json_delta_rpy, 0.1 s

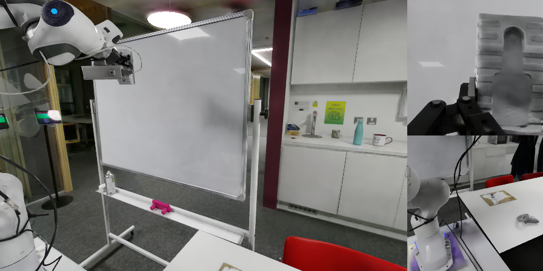R 412 -95 786, 88 41 -22, -42 91 1, 55. Camera -167 -781 668, 86 47 -20, 47 -88 -1

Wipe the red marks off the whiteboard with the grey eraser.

{"arm": {"grip": 0.16}}
